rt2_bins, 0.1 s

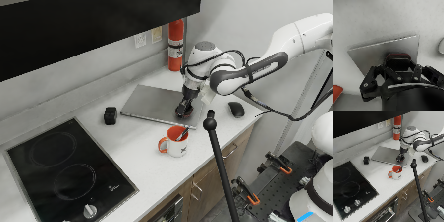R 596 21 26, 16 8 -98, -38 92 2, 75. Camera 46 581 741, 57 -47 -67, -64 -77 0

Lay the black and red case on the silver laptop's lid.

0 128 128 128 128 128 128 145
